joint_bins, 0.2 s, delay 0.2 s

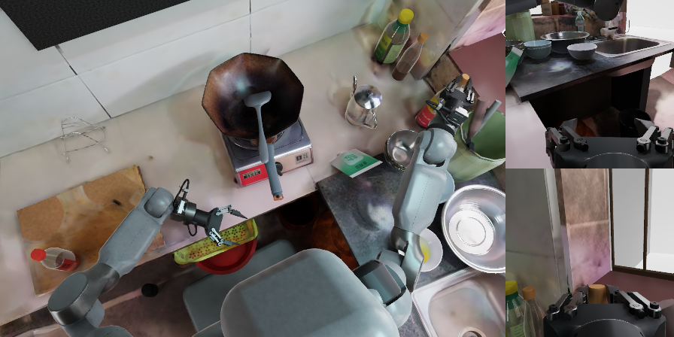R joints 116 -59 -98 85 26 -25 13, 386 -889 312, 53 -83 -17, -85 -53 -4, 27. L joints 5 -62 62 -69 -39 -22 70, 299 -69 109, -59 -71 -38, -77 64 -1, 87. Camera 93 -4 1312, 30 -15 -94, -45 -90 0

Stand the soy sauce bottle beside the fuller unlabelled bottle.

162 124 115 102 107 131 142 0 128 128 128 128 128 128 128 254
